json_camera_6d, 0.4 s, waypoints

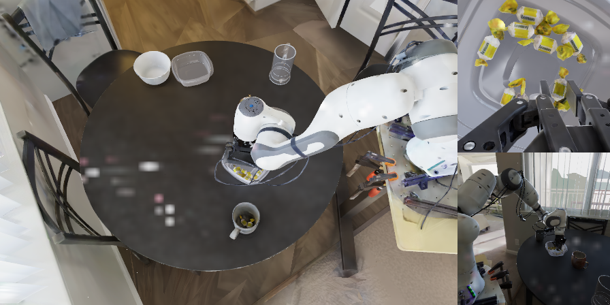R 52 21 1137, -4 44 90, -99 -16 4, 24. Camera 1053, -1 -46 -89
{"arm": {"position": [0.052, 0.021, 1.137], "rotation": [-0.158, 0.886, -0.436, -0.987, -0.158, 0.037], "gripper": 0.024}}

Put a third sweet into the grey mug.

{"arm": {"position": [0.047, 0.027, 1.153], "rotation": [-0.157, 0.879, -0.450, -0.986, -0.164, 0.024], "gripper": 0.024}}
